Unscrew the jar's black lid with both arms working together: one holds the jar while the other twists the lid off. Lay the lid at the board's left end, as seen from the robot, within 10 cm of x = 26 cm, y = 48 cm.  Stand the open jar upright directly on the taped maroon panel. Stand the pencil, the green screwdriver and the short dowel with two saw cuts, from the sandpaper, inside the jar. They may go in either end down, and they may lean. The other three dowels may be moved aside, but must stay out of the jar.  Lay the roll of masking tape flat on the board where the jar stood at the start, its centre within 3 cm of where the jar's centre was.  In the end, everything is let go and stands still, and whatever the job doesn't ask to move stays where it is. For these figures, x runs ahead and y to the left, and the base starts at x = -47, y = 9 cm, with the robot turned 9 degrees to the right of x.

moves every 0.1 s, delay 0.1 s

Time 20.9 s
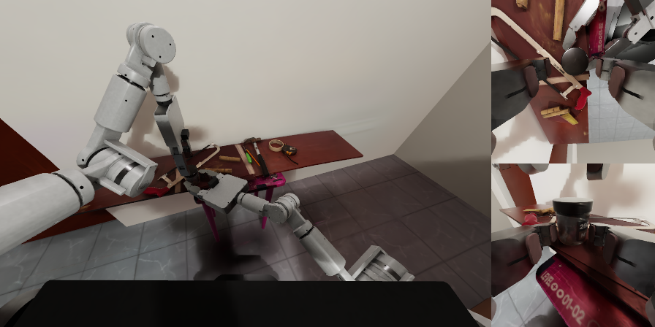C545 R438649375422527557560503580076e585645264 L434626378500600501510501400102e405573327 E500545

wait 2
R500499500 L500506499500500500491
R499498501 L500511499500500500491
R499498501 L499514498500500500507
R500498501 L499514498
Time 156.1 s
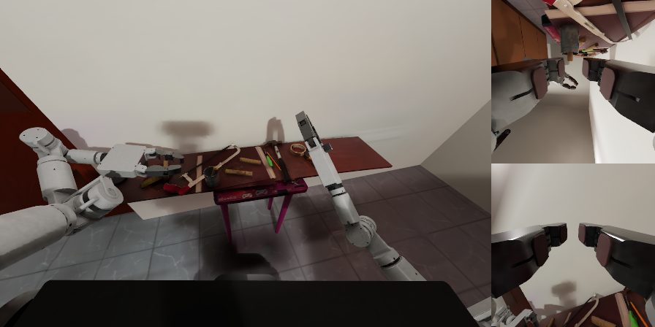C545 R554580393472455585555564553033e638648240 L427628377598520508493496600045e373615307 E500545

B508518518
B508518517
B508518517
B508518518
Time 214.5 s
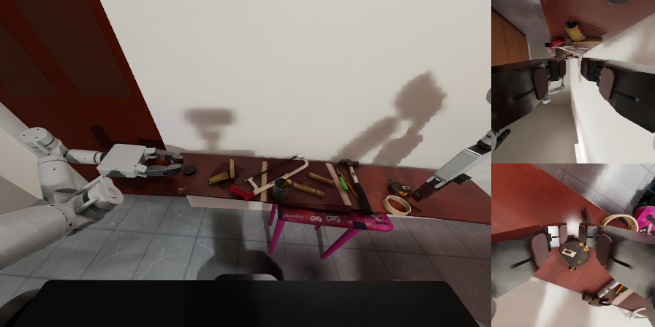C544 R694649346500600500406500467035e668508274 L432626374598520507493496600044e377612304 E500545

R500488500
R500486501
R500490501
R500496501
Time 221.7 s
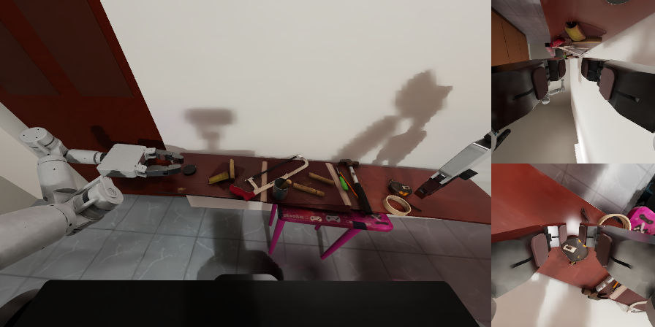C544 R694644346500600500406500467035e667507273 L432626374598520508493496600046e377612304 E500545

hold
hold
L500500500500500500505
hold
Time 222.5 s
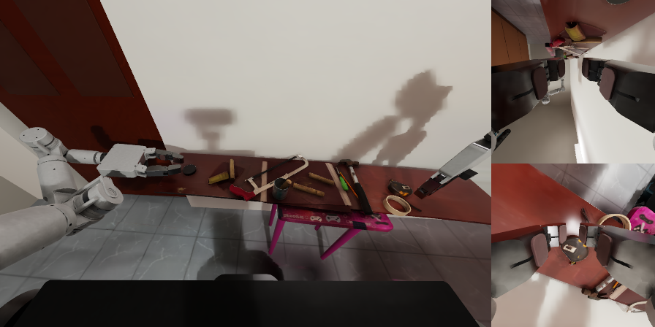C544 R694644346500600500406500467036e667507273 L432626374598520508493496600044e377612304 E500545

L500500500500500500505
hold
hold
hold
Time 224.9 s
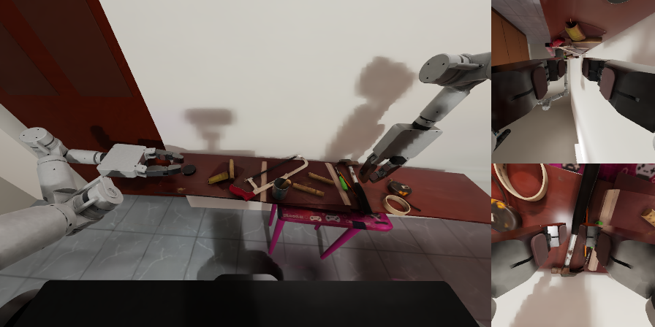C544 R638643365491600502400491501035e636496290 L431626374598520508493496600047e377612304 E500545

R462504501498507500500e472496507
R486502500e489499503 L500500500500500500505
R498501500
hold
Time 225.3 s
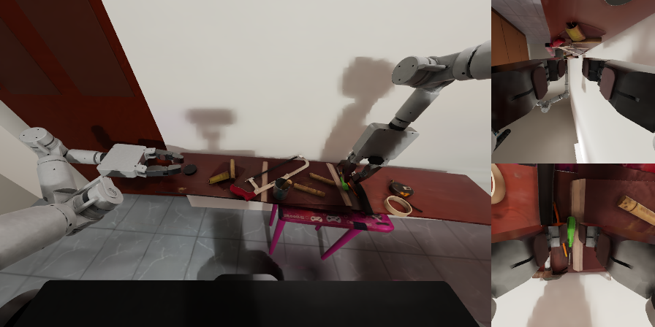C544 R624644365490599500401490510035e625495293 L432626374598520508493496600045e377612304 E500545

hold
hold
hold
hold
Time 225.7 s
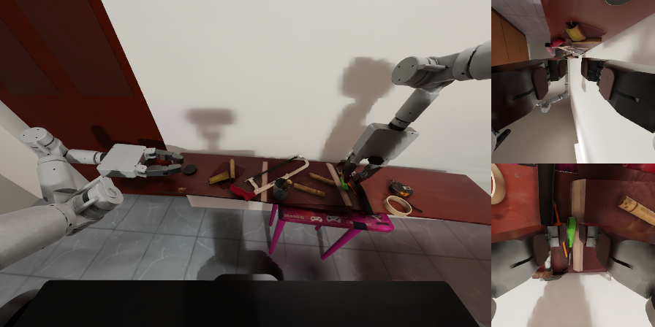C544 R624644365490599500401490510036e625495293 L432626374598520508493496600043e377612304 E500545

hold
hold
hold
hold
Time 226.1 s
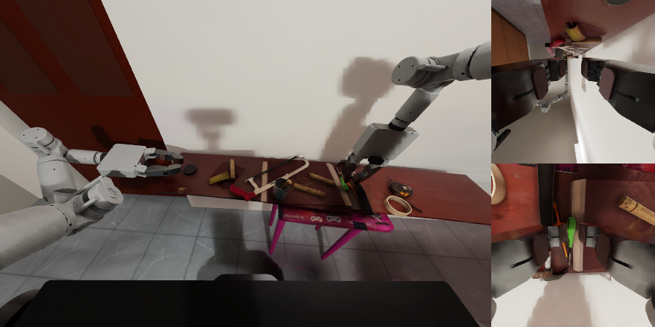C544 R624644365490599500401490510035e625495293 L432626374598520508493496600045e377612304 E500545

hold
hold
L500500500500500500505
hold
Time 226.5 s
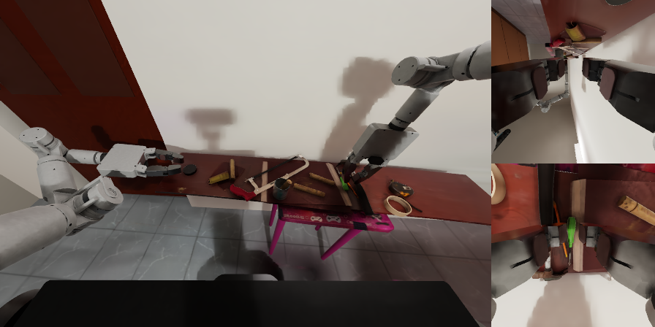C544 R624644365490599500401490510036e625495293 L432626374598520508493496600046e377612304 E500545

hold
L500500500500500500506
hold
hold
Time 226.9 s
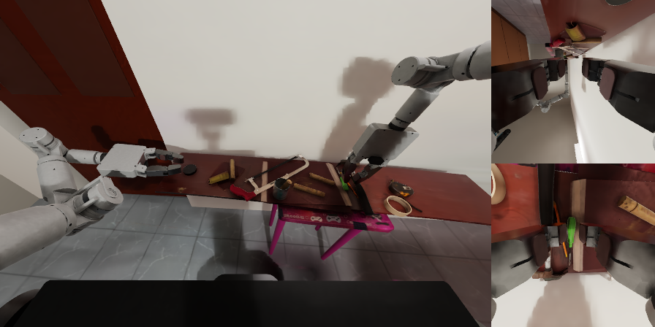C544 R624644365490599500401490510035e625495293 L432626374598520508493496600044e377612304 E500545

L500500500500500500505
hold
hold
L500500500500500500505
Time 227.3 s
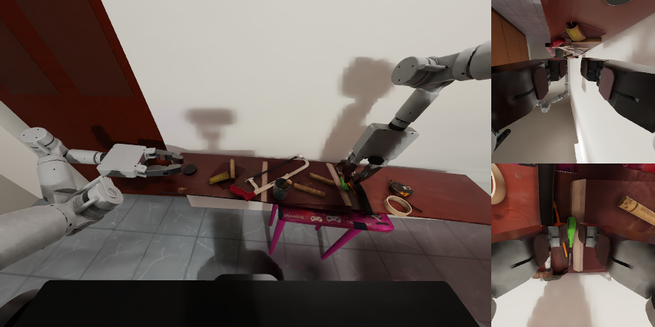C544 R624644365490599500401490510035e625495293 L432626374598520508493496600043e377612304 E500545

hold
hold
hold
hold
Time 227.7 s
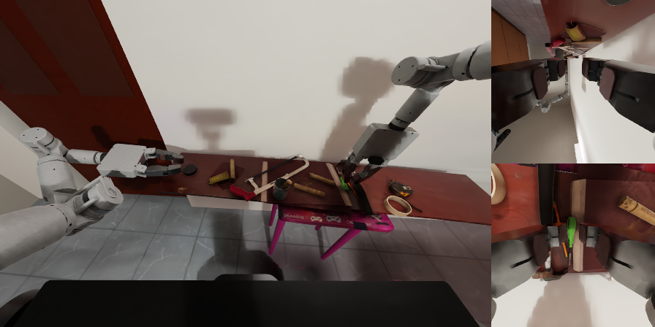C544 R624644365490599500401490510036e625495293 L432626374598520508493496600047e377612304 E500545

hold
hold
hold
hold
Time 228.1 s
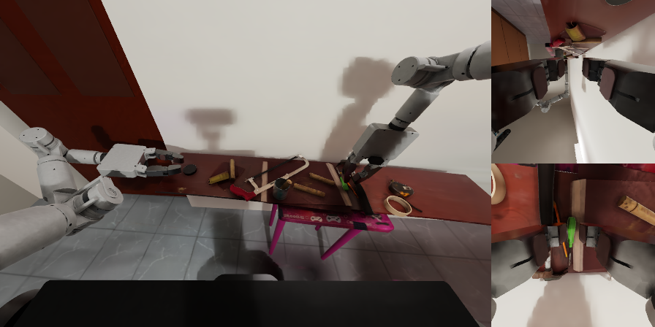C544 R624644365490599500401490510035e625495293 L432626374598520508493496600045e377612304 E500545

hold
hold
hold
hold
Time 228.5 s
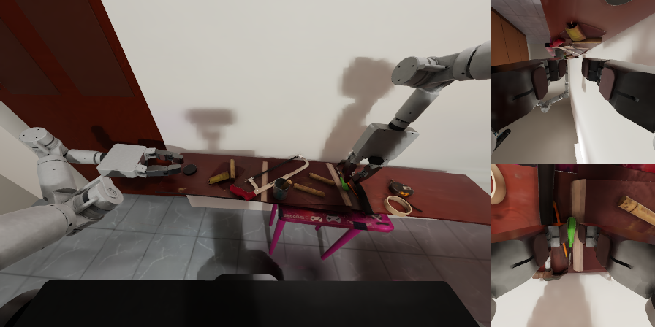C544 R624644365490599500401490510035e625495293 L432626374598520508493496600043e377612304 E500545

L500499500500500500505
hold
hold
L500500500500500500507
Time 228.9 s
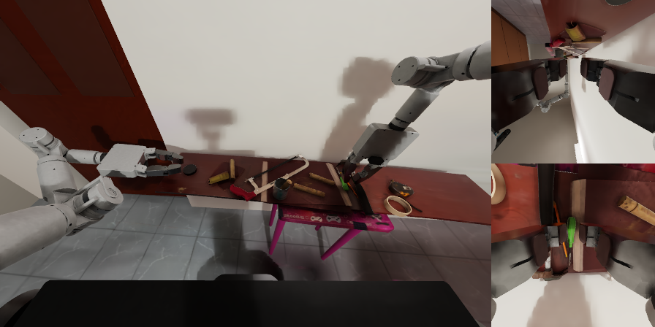C544 R624644365490599500401490510037e625495293 L432626374598520508493496600041e377612304 E500545

hold
hold
L500500500500500500505
hold
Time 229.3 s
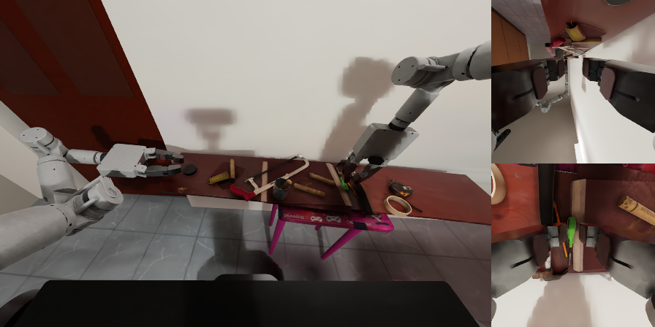C544 R624644365490599500401490510035e625495293 L432626374598520508493496600047e377612304 E500545

hold
L500500500500500500506
hold
hold
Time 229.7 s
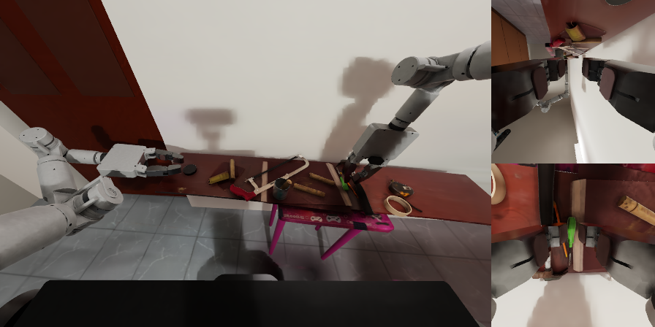C544 R624644365490599500401490510035e625495293 L432626374598520508493496600044e377612304 E500545

L500500500500500500505
hold
hold
hold
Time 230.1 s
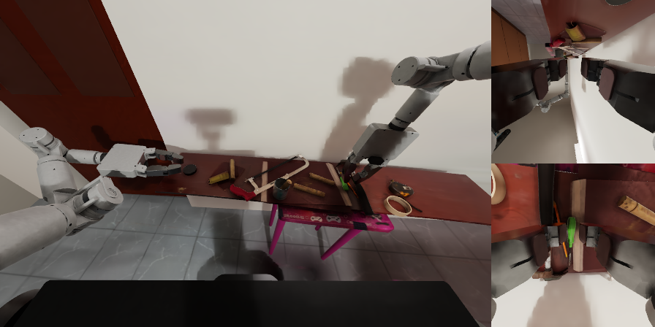C544 R624644365490599500401490510036e625495293 L432626374598520508493496600044e377612304 E500545

hold
hold
R499503495501501502500
R499507491501502503500
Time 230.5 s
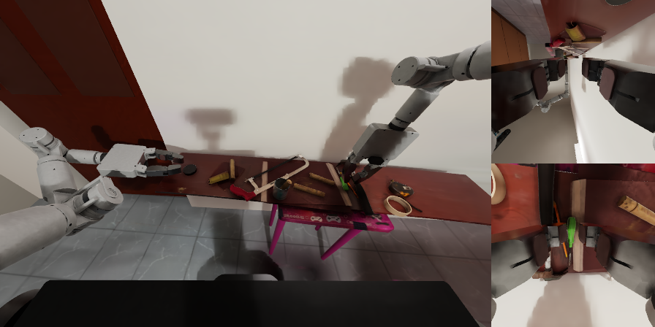C544 R624645365490599501401490510035e626495293 L431626374598520508493496600047e377612304 E500545

R499509489500502503500
R500506493
R500506492500501502500
R499508490500502503500
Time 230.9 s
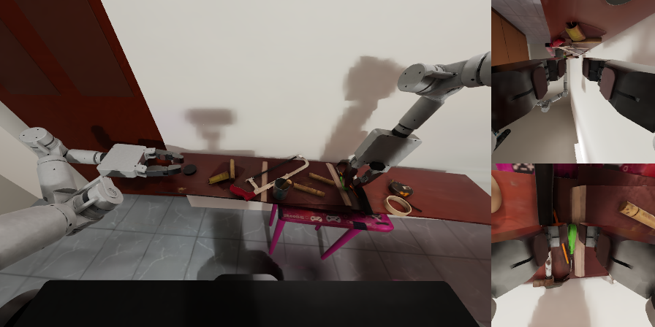C544 R624648362486599501402486512035e629494291 L431626374598520508493496600046e377612304 E500545

R499509489500502504500
R500506493 L500500500500500500505
R500507496
R500509499
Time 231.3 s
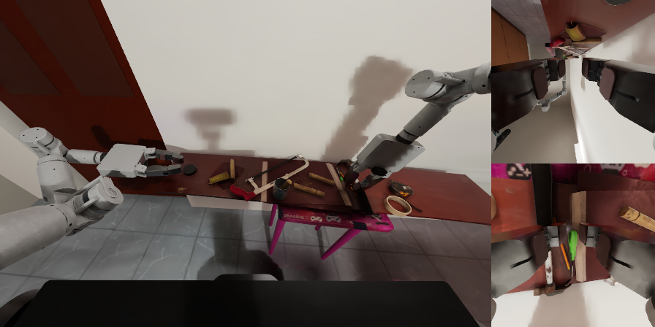C544 R624651358482598502403482515035e633495290 L432626374598520507493496600044e377612304 E500545

R500506500 L500500500500500500506
R500506500
R500508500
R500508499 L500500500500500500505
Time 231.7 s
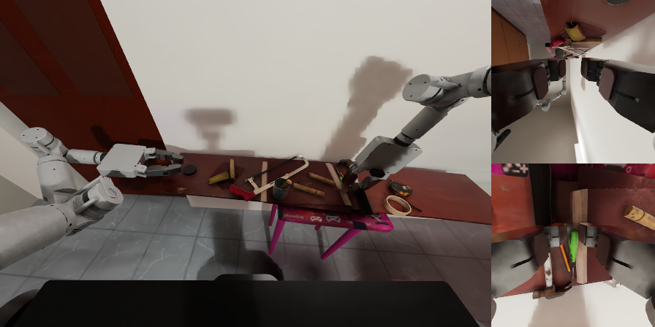C544 R624654359482598502403482514035e633496291 L432626374598520508493496600045e377612304 E500545

R500506499
R500504499
R500502499 L500500500500500500505
hold
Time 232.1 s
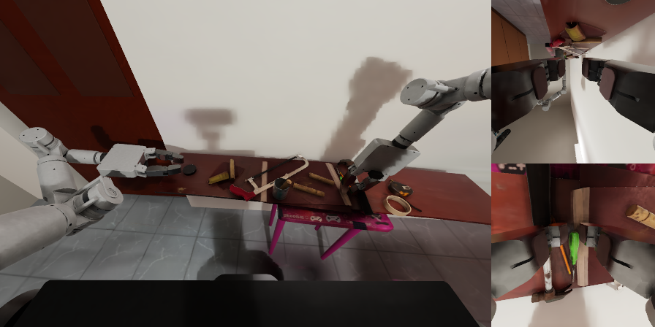C544 R624656358482598502403482515035e633496292 L432626374598520507493496600047e377612304 E500545

R500501502
R501501505
R501501505
R501500505
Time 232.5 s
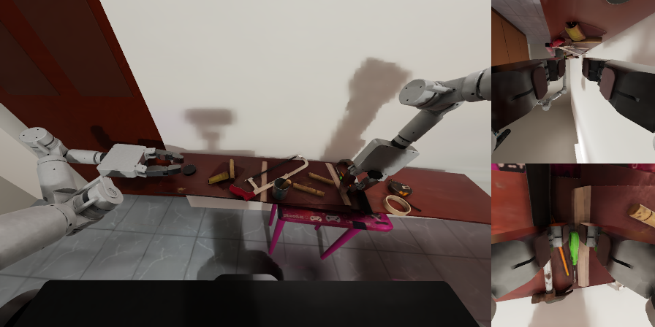C544 R624656359482598502403482515035e633497293 L432626374598520508493496600044e377612304 E500545

R501500504
R500500503
R500500503
R501500503
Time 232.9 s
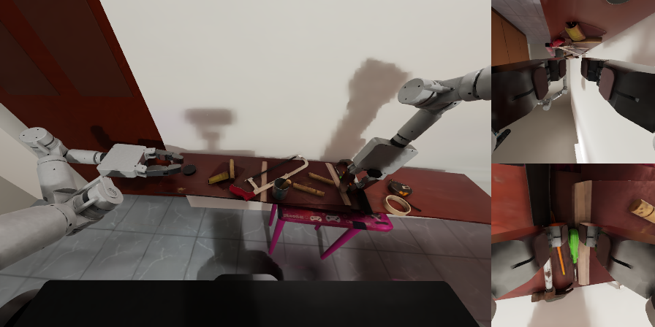C544 R624656361482598502403482515035e633498293 L432626374598520508493496600042e377612304 E500545

R501500503
R500500502
R500500502
R501500502
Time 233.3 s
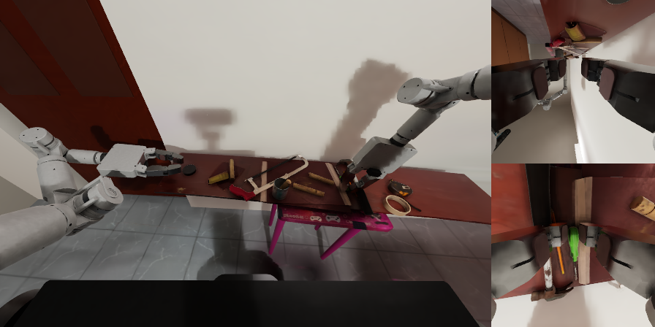C544 R625656362482598502403482515036e633499294 L432626374598520508493496600045e377612304 E500545

R501500503
R500500502
R500500502 L500500500500500500505
R501500502
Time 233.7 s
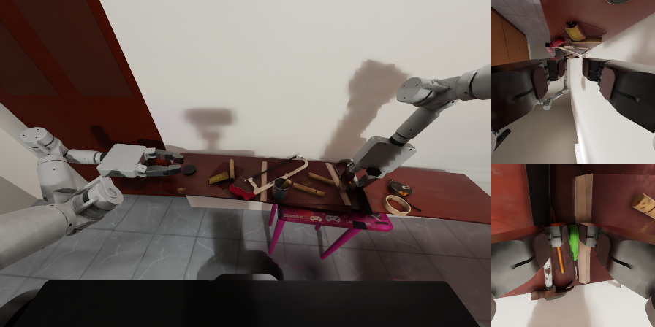C544 R625656363482598502403482515036e633499295 L432626374598520508493496600046e377612304 E500545

R500500502
R500501501500500496500 L500499500500500500506
R500502500499500493500
R499502500499500494500
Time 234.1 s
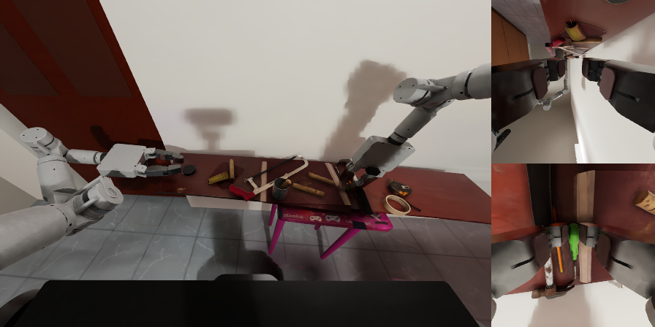C544 R625657364486599502402485515035e631499296 L432626374598520507493496600044e377612304 E500545

R500501500500500497500 L500500500500500500505
hold
hold
hold
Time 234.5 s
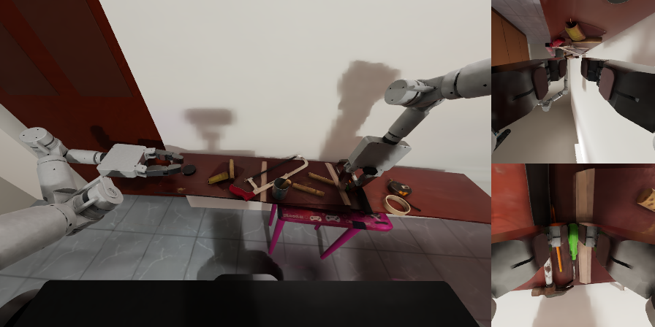C544 R625657364489599502402489515035e626498296 L432626374598520508493496600044e377612304 E500545

hold
hold
hold
hold
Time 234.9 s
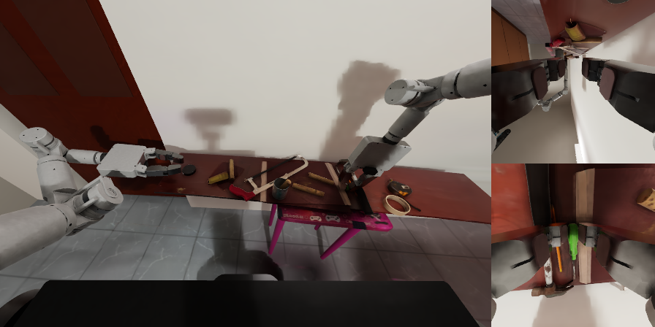C544 R625657364489599502402489515035e626498296 L432626374598520508493496600047e377612304 E500545

hold
hold
hold
hold
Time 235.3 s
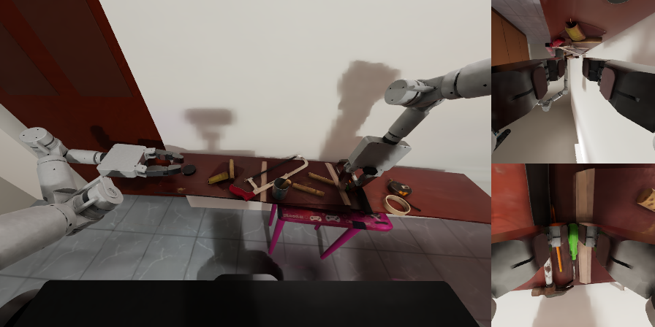C544 R625657364489599502402489515035e626498296 L432626374598520508493496600048e377612304 E500545

hold
L500500500500500500505
hold
hold
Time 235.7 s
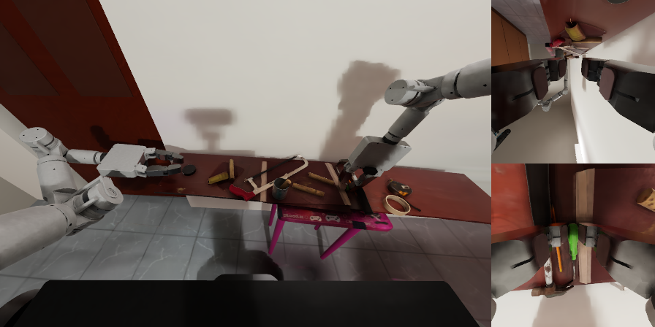C544 R625657364489599502402489515035e626498296 L432626374598520508493496600043e377612304 E500545

L500500500500500500505
hold
hold
L500500500500500500506
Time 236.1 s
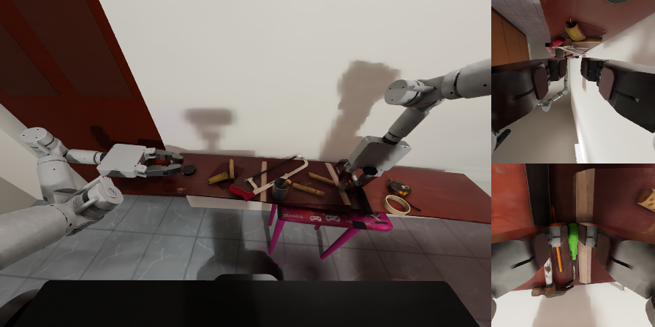C544 R625657364489599502402489515035e626498296 L432626374598520508493496600044e377612304 E500545

hold
hold
L500500500500500500505
hold
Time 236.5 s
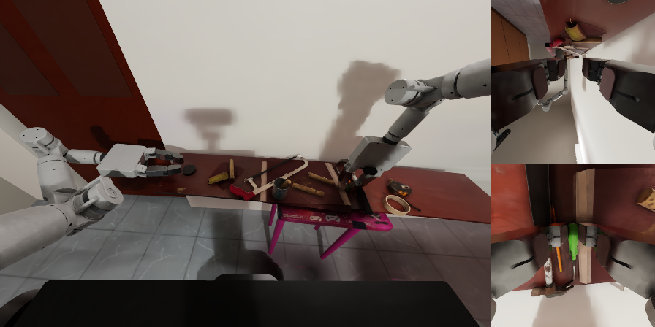C544 R625657364489599502402489515035e626498296 L432626374598520508493496600047e377612304 E500545

hold
L500500500500500500505
hold
hold
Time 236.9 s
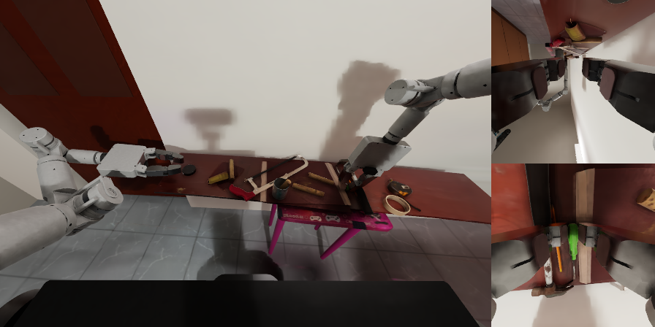C544 R625657364489599502402489515035e626498296 L432626374598520508493496600045e377612304 E500545

R500501500500500500495
R500501500500500500495
R500501499
R500501500500500500496
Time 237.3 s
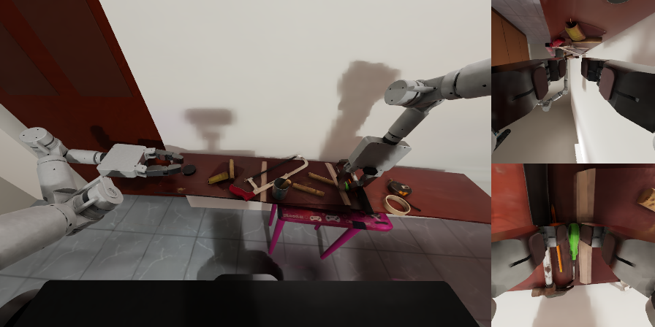C544 R625657364490599502402490514028e626498296 L432626374598520508493496600044e377612304 E500545

R501501500500500500490
hold
hold
hold
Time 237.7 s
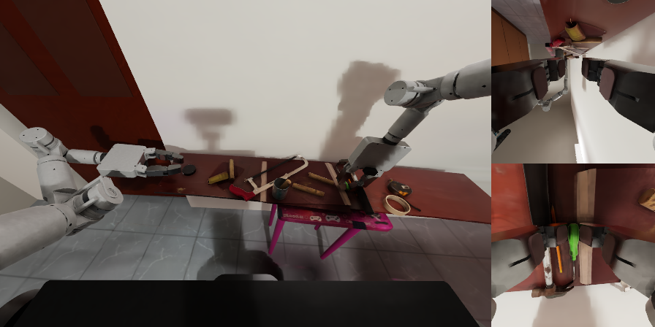C544 R625657364490599502402490514020e626499297 L432626374598520508493496600046e377612304 E500545

hold
hold
hold
hold
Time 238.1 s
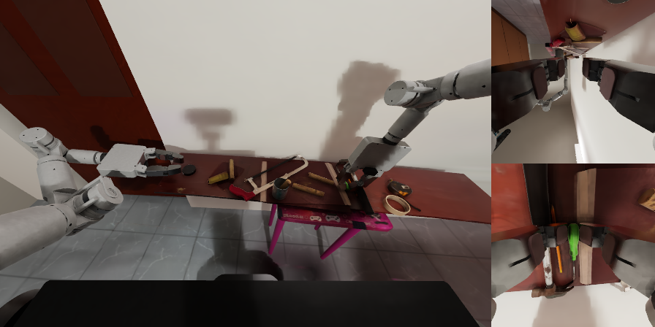C544 R625657364490599502402490514020e626499297 L432626374598520508493496600046e377612304 E500545

hold
hold
hold
hold
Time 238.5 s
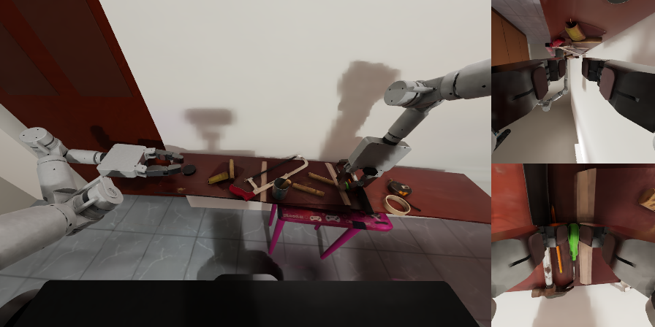C544 R625657364490599502402490514020e626499297 L432626374598520508493496600044e377612304 E500545

L500500500500500500505
hold
hold
L500500500500500500506
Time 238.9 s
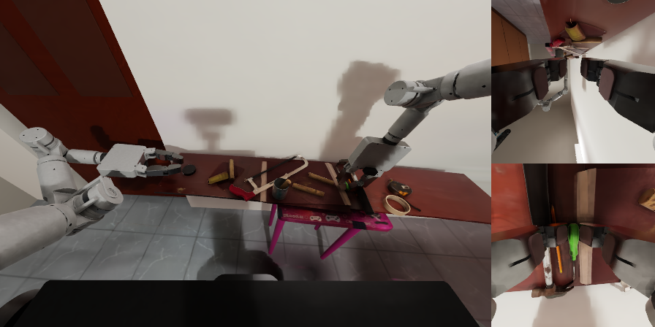C544 R625657364490599502402490514020e626499297 L432626374598520508493496600044e377612304 E500545

hold
hold
L500500500500500500506
hold
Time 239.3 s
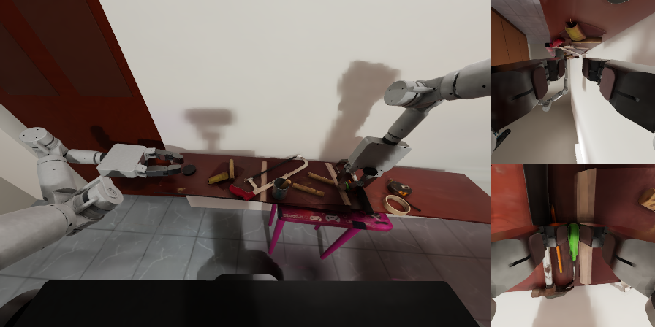C544 R625657364490599502402490514020e626499297 L432626374598520508493496600047e377612304 E500545

hold
L500499500500500500505
hold
hold
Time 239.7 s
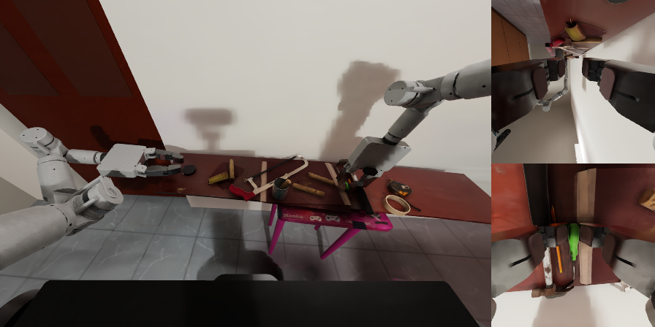C544 R625657364490599502402490514020e626499297 L432626374598520508493496600044e377612304 E500545

L500500500500500500505
hold
hold
hold
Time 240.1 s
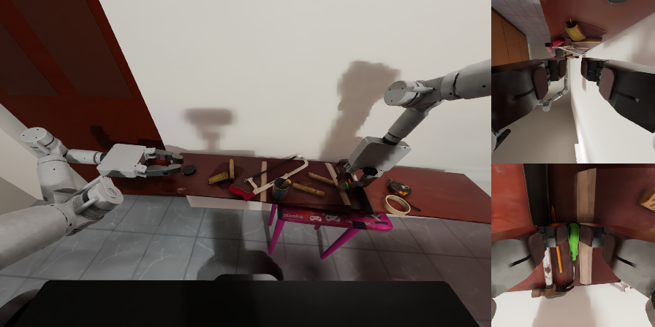C544 R625657364490599502402490514020e626499297 L431626374598520508493496600044e377612304 E500545

hold
hold
hold
hold
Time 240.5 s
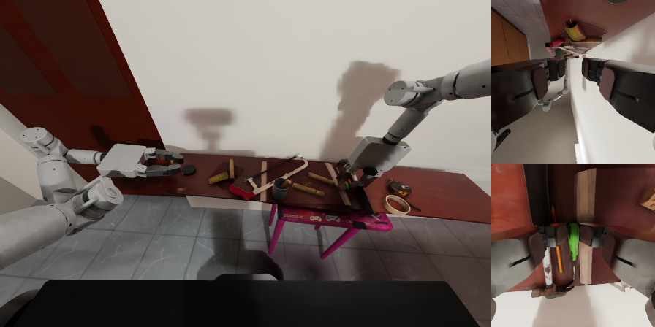C544 R625657364490599502402490514020e626499297 L432626374598520508493496600047e377612304 E500545

hold
hold
hold
hold
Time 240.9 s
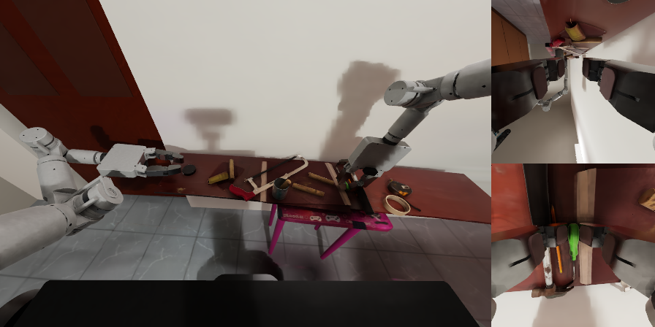C544 R625657364490599502402490514020e626499297 L432626374598520508493496600045e377612304 E500545

hold
hold
hold
hold
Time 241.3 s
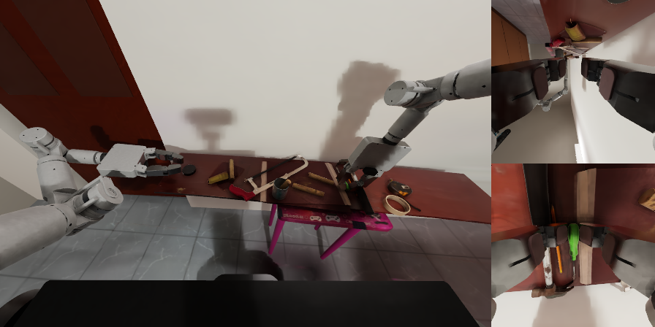C544 R625657364490599502402490514020e626499297 L431626374598520508493496600044e377612304 E500545

hold
hold
R500494500
R500488500
